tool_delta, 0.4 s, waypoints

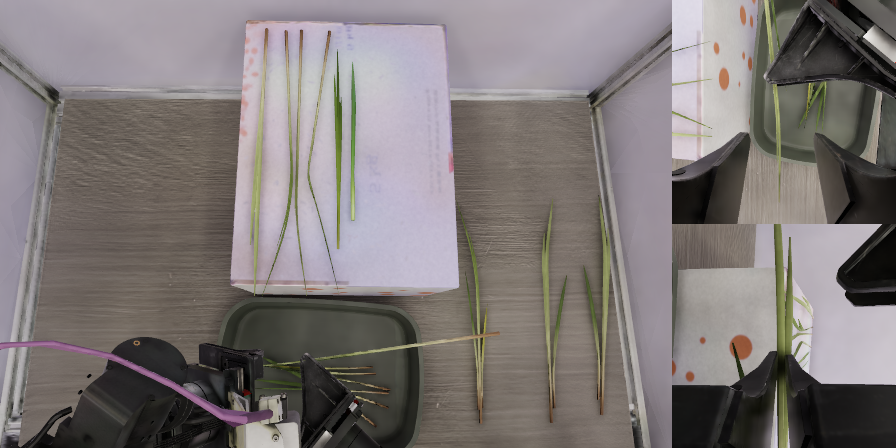R -29 595 -63, -75 20 63, -7 -97 23, 6. L -82 537 -71, 69 71 13, 4 14 -99, 52. Camera 851, 2 98 21, 100 -2 0

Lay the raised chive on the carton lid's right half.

R508523500493503498497 L485496517501501501501
